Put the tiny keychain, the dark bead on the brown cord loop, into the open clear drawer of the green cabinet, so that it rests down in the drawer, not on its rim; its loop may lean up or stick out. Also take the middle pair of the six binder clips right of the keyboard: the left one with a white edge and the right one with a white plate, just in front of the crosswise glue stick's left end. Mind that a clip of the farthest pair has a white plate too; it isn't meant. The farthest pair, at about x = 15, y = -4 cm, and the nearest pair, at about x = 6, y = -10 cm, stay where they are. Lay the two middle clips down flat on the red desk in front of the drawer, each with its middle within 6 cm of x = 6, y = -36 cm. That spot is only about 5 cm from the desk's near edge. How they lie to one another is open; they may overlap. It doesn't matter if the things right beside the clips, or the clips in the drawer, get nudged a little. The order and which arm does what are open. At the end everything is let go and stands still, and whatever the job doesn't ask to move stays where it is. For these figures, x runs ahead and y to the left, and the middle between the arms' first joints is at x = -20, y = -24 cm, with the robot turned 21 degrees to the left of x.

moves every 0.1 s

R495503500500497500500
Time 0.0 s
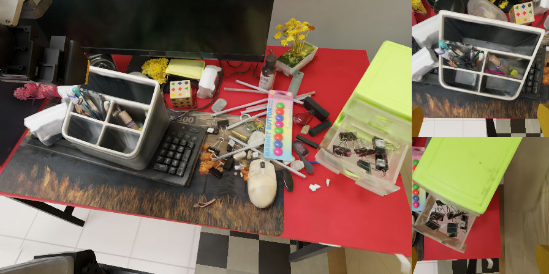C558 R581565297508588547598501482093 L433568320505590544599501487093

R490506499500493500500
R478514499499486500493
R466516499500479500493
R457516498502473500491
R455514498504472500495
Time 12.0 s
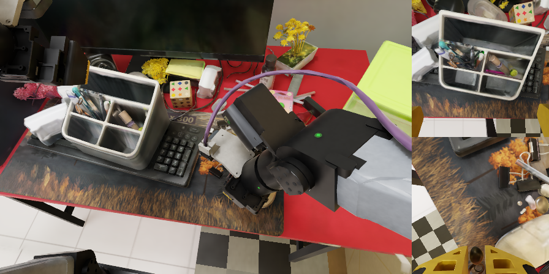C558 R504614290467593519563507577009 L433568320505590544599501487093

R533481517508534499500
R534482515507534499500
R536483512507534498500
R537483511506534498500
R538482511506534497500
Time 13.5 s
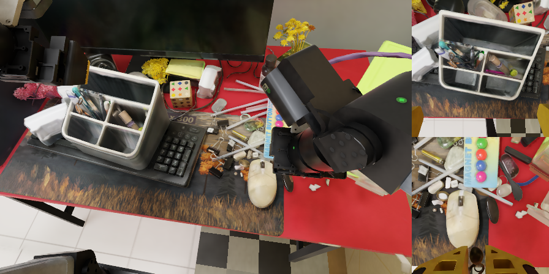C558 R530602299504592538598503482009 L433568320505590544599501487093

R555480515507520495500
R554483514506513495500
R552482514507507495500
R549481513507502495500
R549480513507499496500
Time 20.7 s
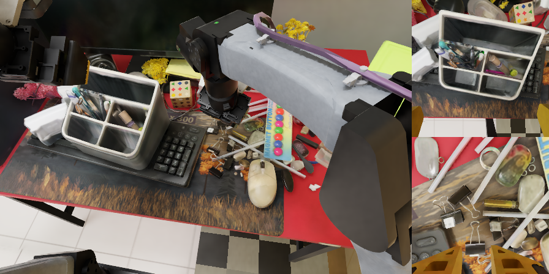C558 R501618332507598520584505446019 L433568320505590544599501487093

R489526485489502500500
R490525487490502500500
R490526489491501499500
R490526490491501500500
R489522491492500500500
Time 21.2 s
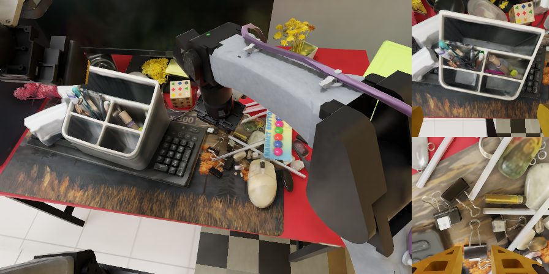C558 R499624330508598515583501445019 L433568320505590544599501487093

R490518493494500501500
R490517493494500501500
R491518493495500501500
R492521492494500501500
R493521491494500501500
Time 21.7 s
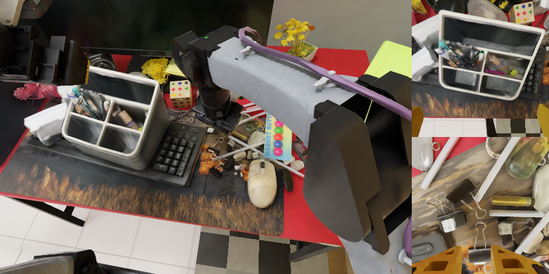C558 R498625332507598517583503445019 L433568320505590544599501487093

R494521489493500500500
R496521487492500499500
R496520487492500499500
R496520487492500499500
R496520487492500499500
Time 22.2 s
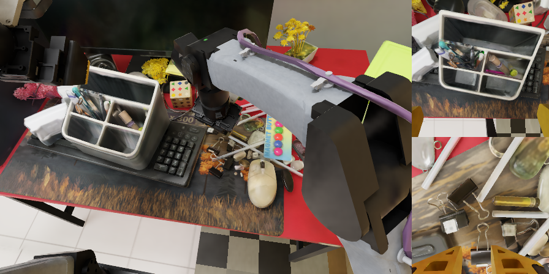C558 R497627331507598516583503445019 L433568320505590544599501487093

R497517488492500499500
R499511491494501499500
R502503494496501499500
R503498496
R503496497
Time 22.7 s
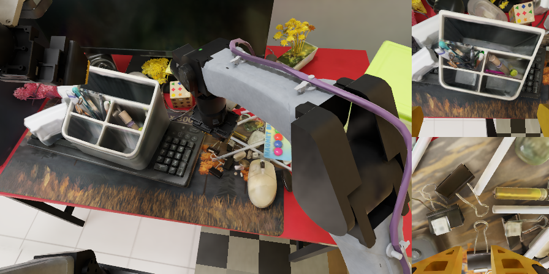C558 R496631329507599511583500444019 L433568320505590544599501487093

R502496498
R502496500
R500496501
R499496502
R499497503
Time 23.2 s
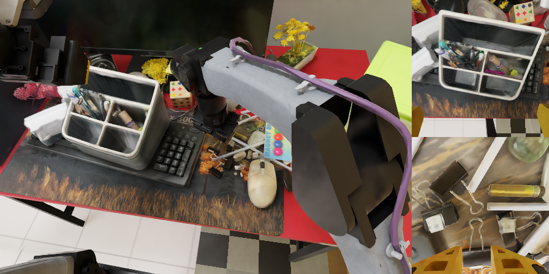C558 R497631328508599509583499444019 L433568320505590544599501487093

R500498502
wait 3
R500502500
R500505500501499500500
R500509499
R499514499501498500500
R499513500
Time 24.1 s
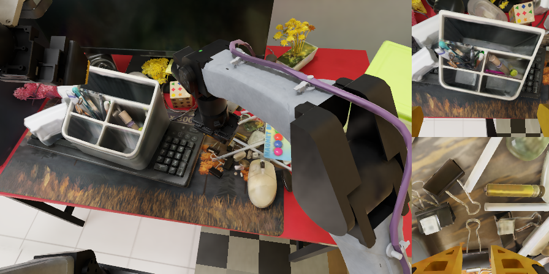C558 R497632327509599508583497444019 L433568320505590544599501487093

R497512502502498501500
R496512503502498502500
R497513503502498501500
R497514502
R497515501
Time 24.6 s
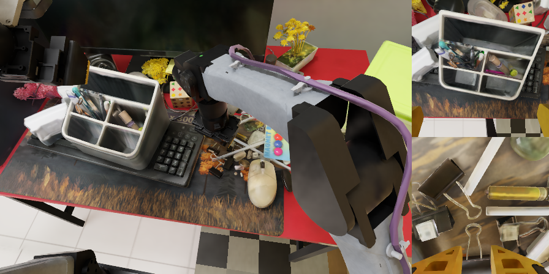C558 R497634328508599509583498444019 L433568320505590544599501487093

R498514501
R498513501
R497511501
R498510501
R498510501
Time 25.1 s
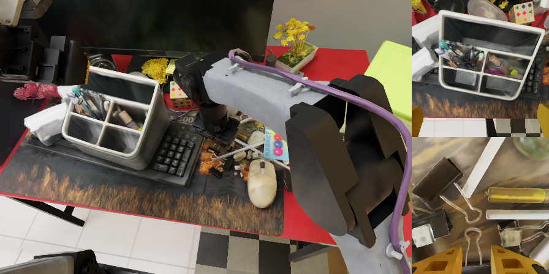C558 R497636328508599509583498444019 L433568320505590544599501487093

R498509501
R498508501
R498508501
R498507501
R498504501
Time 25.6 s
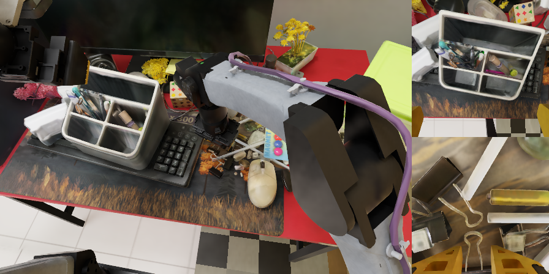C558 R497637328507599510583499445019 L433568320505590544599501487093

R499503501
R500502500
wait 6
R501502499
R501503499
R501503499
R501503499
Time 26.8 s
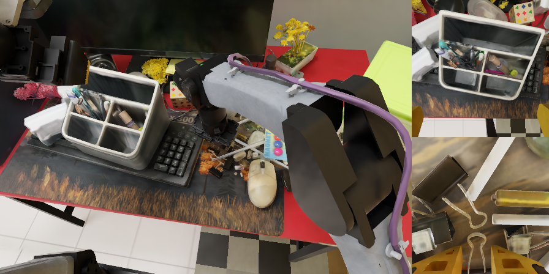C558 R497638328507599511584500446019 L433568320505590544599501487093

R501503499500500500487
R501503499500500500487
R502503498499500500494
R502503498499500500495
R502503498499500500495
R502503498499500500495
R502503498
R502503498
R502503498
R502503498
R502503498
R502503498
R502503498
R502503498
R502499499
R502495499
R502479500
R503463500
R504448498499498500490
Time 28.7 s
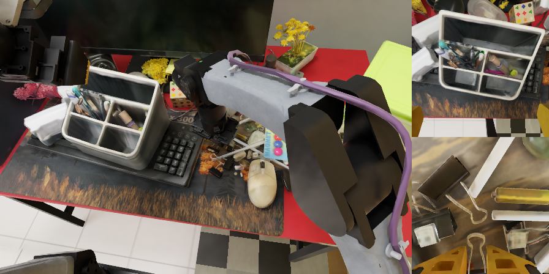C558 R496635328507599511584500446012 L433568320505590544599501487093

R505438497500495500490
R511448488499488500490
R516457481499482500490
R518462477500477501490
R518464478502474502490
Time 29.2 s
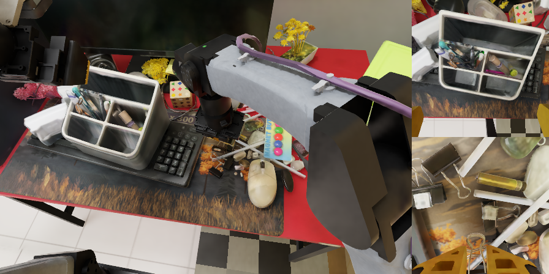C558 R500627322509599507593494463012 L433568320505590544599501487093

R513466482503472504490
R509468487505472506490
R507470490505471508490
R507471490505471508490
R507470490505471508490
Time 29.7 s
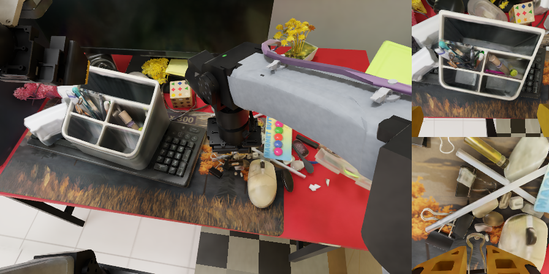C558 R506624313507600507600493497012 L433568320505590544599501487093

R507471491506472508490
R508471490506472508490
R508472490505472509490
R508472490505472509490
R508473490505471508490
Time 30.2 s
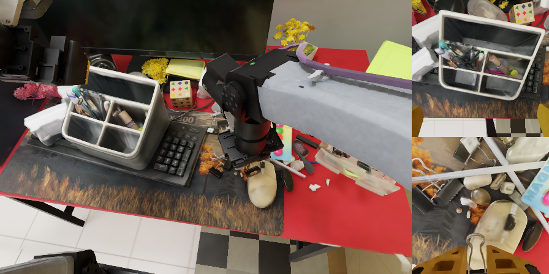C558 R512621306503600507595495531011 L433568320505590544599501487093

R507474488505471508490
R507475487505471508490
R508476487505471508490
R508476487505471508490
R514481486504474508490
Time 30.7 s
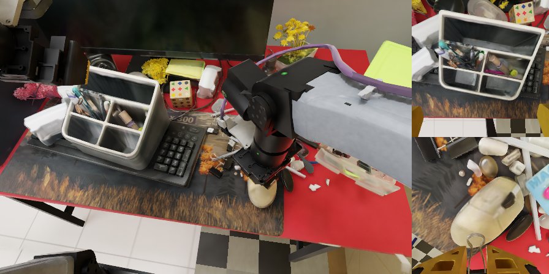C558 R517618298498600505578498562011 L433568320505590544599501487093

R519485484504478508490
R526493484504485508490
R529497485505491507490
R529500488506494508490
R517495496507496508490
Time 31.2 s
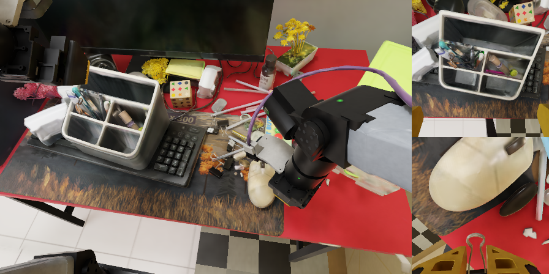C558 R531622289497600502569501573011 L433568320505590544599501487093

R516497497507497508490
R518500497507498508490
R524505493507499507490
R519509497507499507490
R510510503508498507490
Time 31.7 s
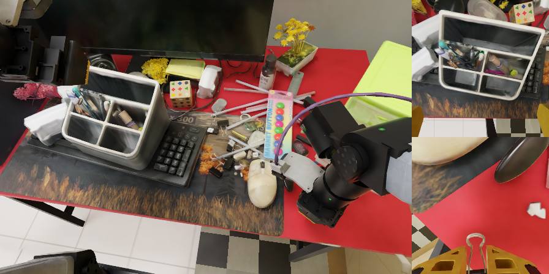C558 R542629282496600501568502573011 L433568320505590544599501487093

R503510508508498507490
R499503511509498507490
R496501512508499507490
R495501512508500506490
R495502511507500506490
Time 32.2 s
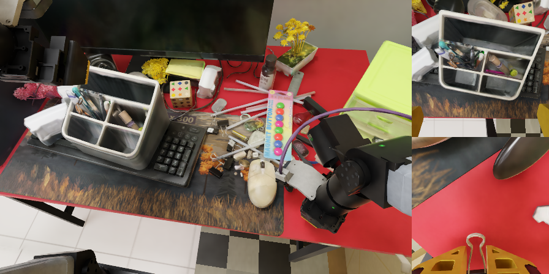C558 R544635282495600504567500575011 L433568320505590544599501487093

R496502510506500506490
R496502509505501506490
R496502509504501505490
R496503508504501505490
R496501508504501505490
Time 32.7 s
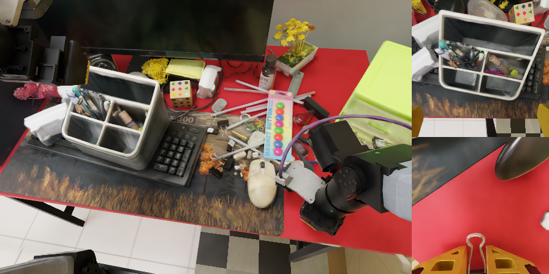C558 R545638282495600505566500575011 L433568320505590544599501487093

R497499507504501505490
R497497507504501505490
R497497506504501505490
R497497506504501504490
R497497506504501504490
R497497506504501504490
R497497506504501504490
R497497506504501504490
R497497506504501504490
R497497506504501504516
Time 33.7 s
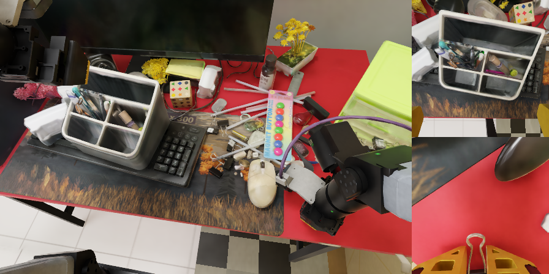C558 R545639282494600505566500575012 L433568320505590544599501487093

R497497506504501504516
R497496506503502504513
R500500500500500500500
hold
R500499500
R501498500
R501497500
R500496501
R500495501
R500494501
R500493501
R500492501
R500491500
R500490500
R500490500
R499483500
R499477500
R491459503
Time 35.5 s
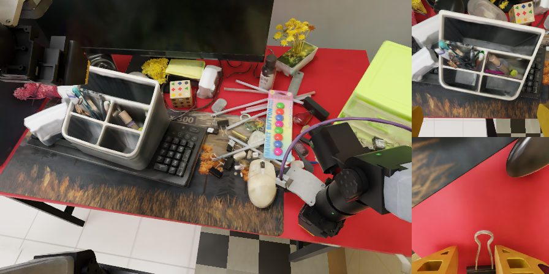C558 R544638281492600502566503575026 L433568320505590544599501487093

R483443509502499501500
R467438519504498501500
R458442521502498500500
R459455518499499499500
R466468517497501497500
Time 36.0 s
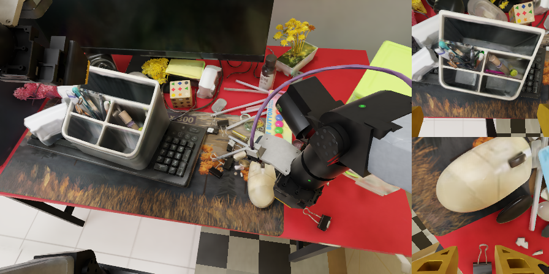C558 R528620291489599507558500581026 L433568320505590544599501487093

R472475515497502497500
R483479510498502497500
R483482516499500497505
R483486523499499497505
R477488531499497497500
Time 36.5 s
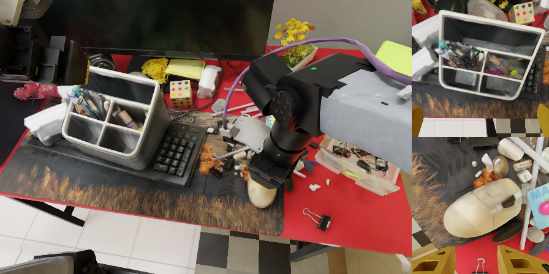C558 R519617300492600504556501583030 L433568320505590544599501487093

R483489523499498498500
R484490522499496497506
R484490524499495497506
R478492532499493497500
R484493524500494497500
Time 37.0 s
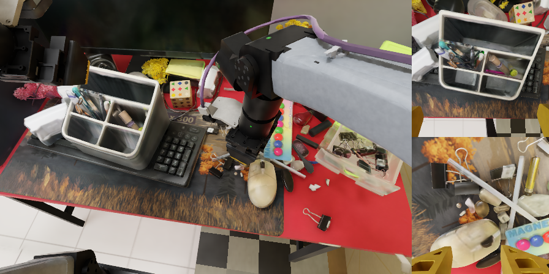C558 R510618313492600503553501585035 L433568320505590544599501487093

R485496522499494497500
R486497521499494496500
R483499526499493497500
R488499518499495497500
R494503509498496497500
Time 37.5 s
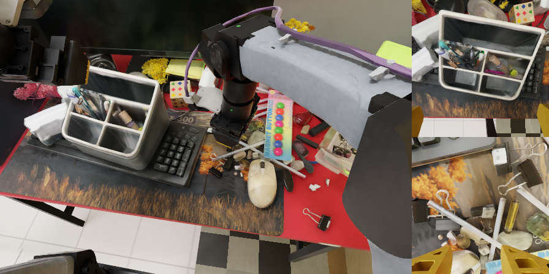C558 R504621323494600502547501588035 L433568320505590544599501487093

R497503504499497497500
R496504504499498498500
R495504505
R494502506
R494500507
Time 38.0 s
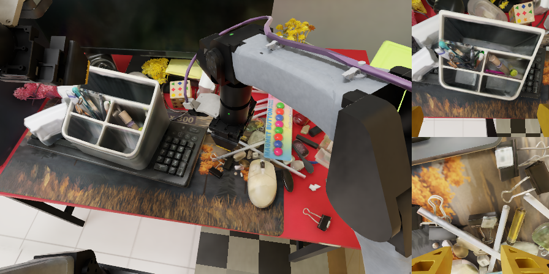C558 R504627324496600498546503589035 L433568320505590544599501487093

R494496507503499500500
R494496508504499500500
R494497508504499501500
R494500508504499501500
R495501507503499500500
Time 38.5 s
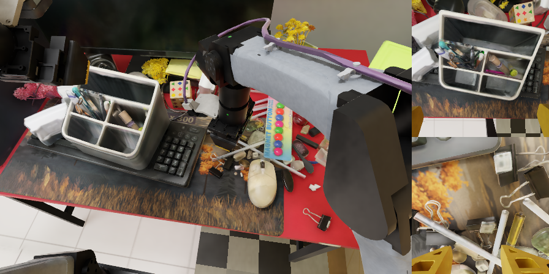C558 R503627325496600500546502589035 L433568320505590544599501487093

R496501505
R497501503
R497499503
R497498503
R497497503
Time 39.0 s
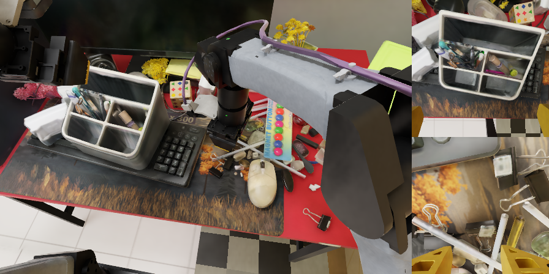C558 R503628325497600500545502589035 L433568320505590544599501487093

R498497503
R498497504
R499496504
R499496503
R500498501
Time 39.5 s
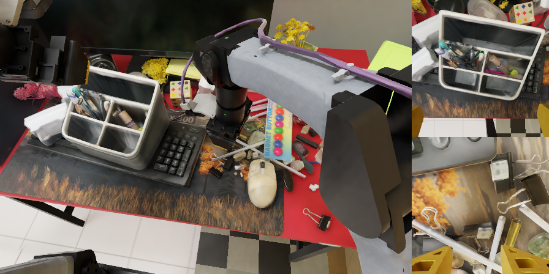C558 R502628326497600501545501589035 L433568320505590544599501487093

hold
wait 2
R501502500500501500505
R501505501500501500505
R501510502
R501515503
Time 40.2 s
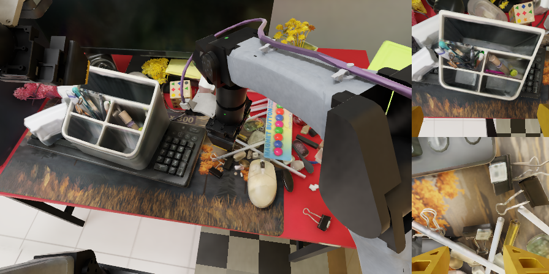C558 R502628326496600502545500589040 L433568320505590544599501487093

R502518502499502500500
R503516500
R505516498
R505517497
R506518496
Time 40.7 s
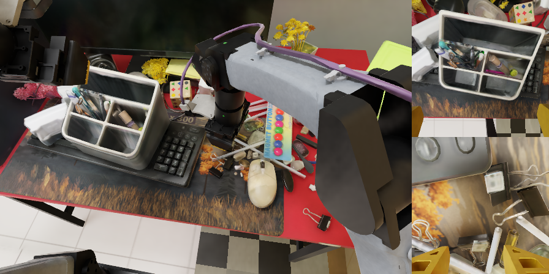C558 R501631328496600503545499589040 L433568320505590544599501487093

R505517496
R505516496
R505515496
R506514495
R506512495498502499500
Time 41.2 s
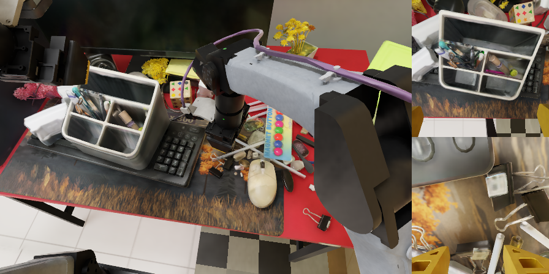C558 R501633327496600503545499589040 L433568320505590544599501487093

R505511495
R505509496
R505508496498502499485
R506508496498502499485
R505507496498502499491
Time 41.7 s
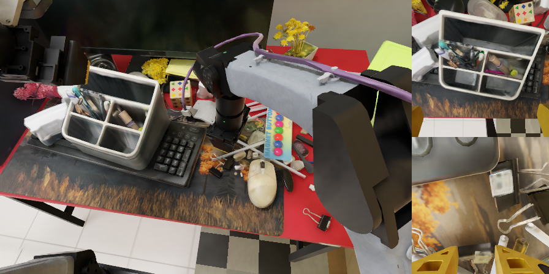C558 R502635327496600502545500589025 L433568320505590544599501487093

R503504498
R502503497
R502503497
R502503497
R502503497
R502503497
R502503497
R502503497
R502503497
R502503497
R502503497
R502502497
R502501497
R503498497
R504495497499499500500
R505495497
R506494496
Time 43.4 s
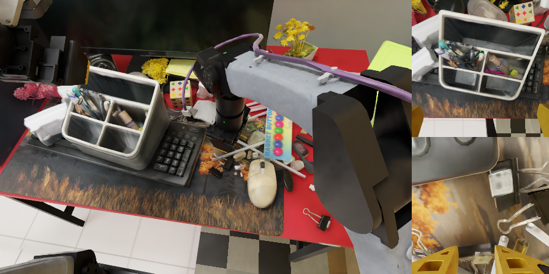C558 R502635327496600502545500589025 L433568320505590544599501487093

R506494496499499500513
R506494496499499500513
R505494497499499500508
R505494497
R505494498
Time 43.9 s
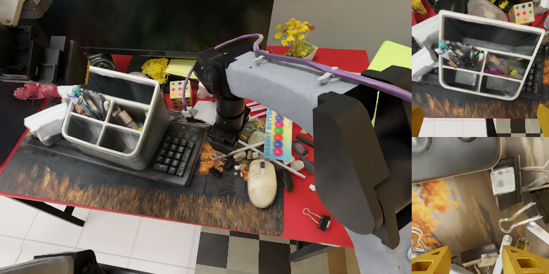C558 R502635326496600502545500589037 L433568320505590544599501487093

R505494498
R504494498
R502494498
R500492499
R497492499
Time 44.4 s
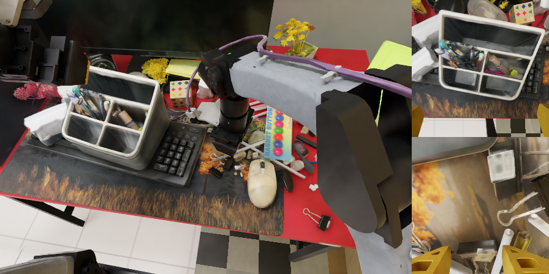C558 R504636326497600500545501589037 L433568320505590544599501487093

R497492500
R497492501
R497492501
R497494502
R498496502
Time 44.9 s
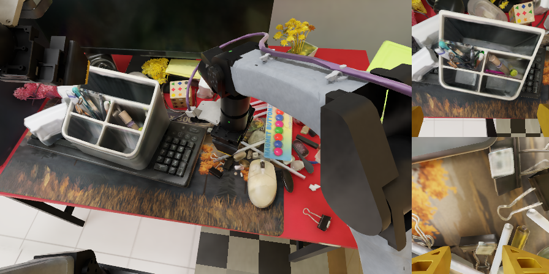C558 R504634326497600501545501589037 L433568320505590544599501487093

R498498503
R498499502
R498499503
R499499503
R499499502
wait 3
R500502500
R500504500
R500507499
R501510499
R501510499
R501511499
R500512499
